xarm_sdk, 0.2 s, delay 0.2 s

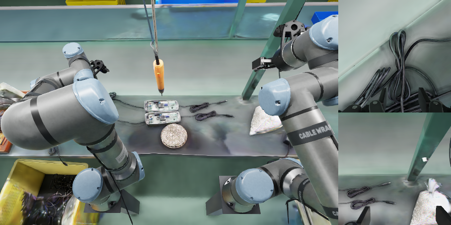R 375 -360 416, 46 0 -89, -1 -100 -1, 88. L 482 393 113, 0 0 -100, -60 -80 0, 48. Camera -139 -12 983, 50 2 -86, 1 -100 -2
right.set_servo_cartesian([375.4, -359.6, 416.1, -179.6, -27.6, -0.5])
right.set_gripper_position(850)
left.set_servo_cartesian([481.9, 392.5, 112.7, 180.0, -0.3, -36.7])
left.set_gripper_position(463)

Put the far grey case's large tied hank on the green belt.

left.set_servo_cartesian([512.4, 367.5, 64.2, 180.0, -0.3, -35.0])
left.set_gripper_position(458)
